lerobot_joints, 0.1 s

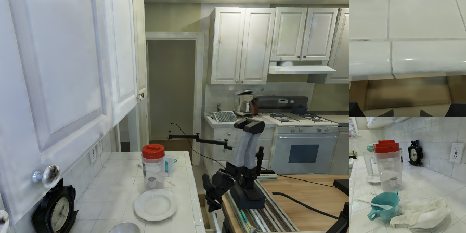R joints 29 90 14 19 25 26, 229 65 151, 64 -13 -76, -11 -99 8, 45. Camera 464 861 871, -6 -96 -26, -100 6 0
{"j1.pos": 28.8, "j2.pos": 89.7, "j3.pos": 13.8, "j4.pos": 18.7, "j5.pos": 24.6, "j6.pos": 25.9, "grip.pos": 61}

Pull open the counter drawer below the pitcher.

{"j1.pos": 30.6, "j2.pos": 88.2, "j3.pos": 13.6, "j4.pos": 8.6, "j5.pos": 23.4, "j6.pos": 27.4, "grip.pos": 60}
